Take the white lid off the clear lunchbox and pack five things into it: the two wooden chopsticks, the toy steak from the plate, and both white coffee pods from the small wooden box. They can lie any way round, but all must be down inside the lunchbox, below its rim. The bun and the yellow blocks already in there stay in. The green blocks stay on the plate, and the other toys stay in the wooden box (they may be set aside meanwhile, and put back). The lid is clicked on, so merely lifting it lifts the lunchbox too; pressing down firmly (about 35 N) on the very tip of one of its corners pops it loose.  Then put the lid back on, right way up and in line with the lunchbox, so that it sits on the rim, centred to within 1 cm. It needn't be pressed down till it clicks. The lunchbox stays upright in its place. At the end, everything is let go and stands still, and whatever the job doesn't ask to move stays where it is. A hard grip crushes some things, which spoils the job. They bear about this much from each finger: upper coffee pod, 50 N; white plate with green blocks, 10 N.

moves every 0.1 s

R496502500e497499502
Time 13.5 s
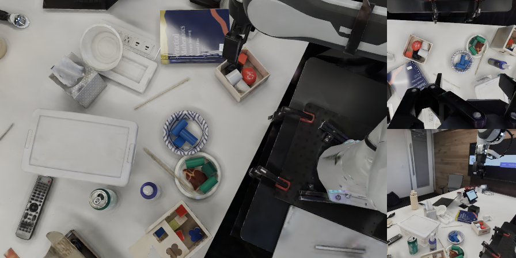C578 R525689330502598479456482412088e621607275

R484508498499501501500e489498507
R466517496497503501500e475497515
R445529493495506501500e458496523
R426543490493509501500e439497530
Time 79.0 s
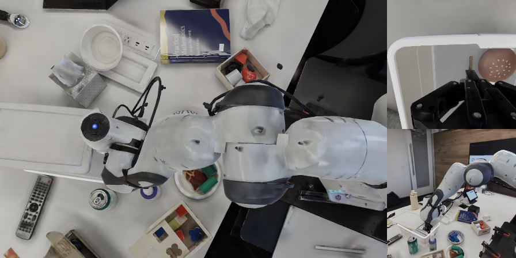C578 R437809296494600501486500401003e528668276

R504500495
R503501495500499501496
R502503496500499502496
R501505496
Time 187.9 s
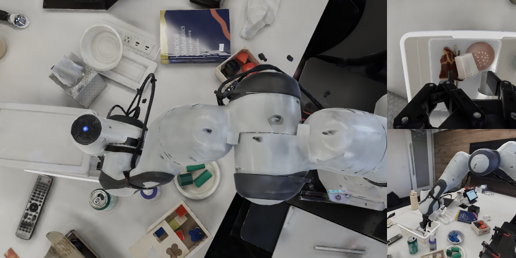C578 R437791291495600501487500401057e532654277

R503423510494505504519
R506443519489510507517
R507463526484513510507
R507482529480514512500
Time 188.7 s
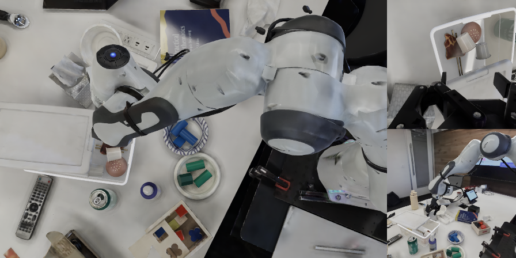C578 R438771306475593474466467412075e544641296

R493493532479515515500
R491494533478515514500
R491497534478515514500
R490500533476514513500
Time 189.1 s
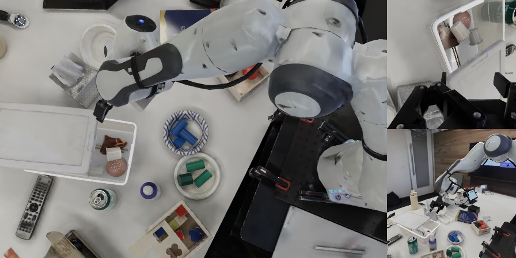C578 R438769316461583460459446426075e549642310

R488501532475513513500
R485503531475511515500
R482505530475510516500
R480510526475508518500
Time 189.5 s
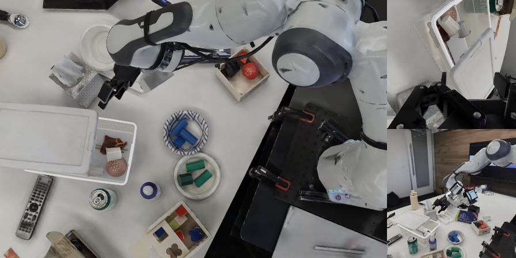C578 R439769322450568446460427445075e553648322

R479514524475508519500
R477519520476507521500
R476522518477506523500
R478518516483506519500
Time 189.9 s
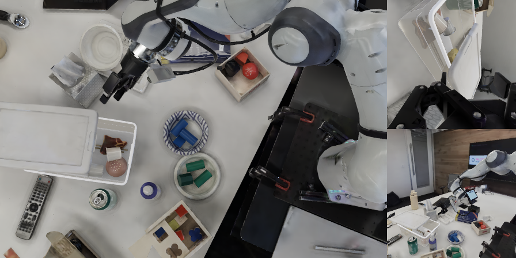C578 R437773324440546434471411465075e556661333

R478517515486506517500
R479515514489505516500
R480512513490505515500
R482512513492505514500
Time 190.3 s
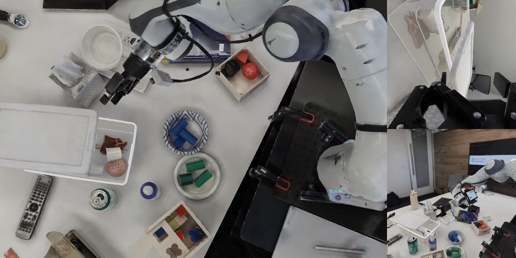C578 R435778323436531430482405474075e557674338

R485510515493506511500
R486510515494506511500
R487509516494506510500
R488509515494506511500
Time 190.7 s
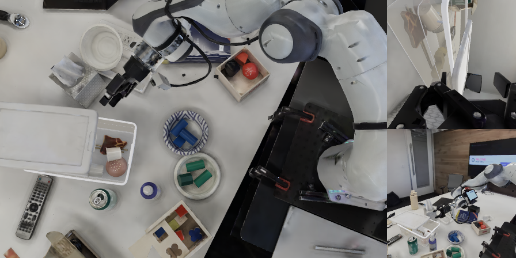C578 R433780323435523428488403479075e556681339

R488510515494507510500
R490509516495507508500
R491507516496507507500
R491504517497506505500
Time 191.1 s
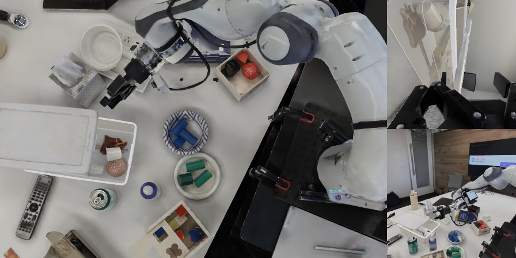C578 R433782322433518428492402483075e557686339

R492502517498506504500
R492501517499506504500
R493502516499506503500
R495503513499505503500
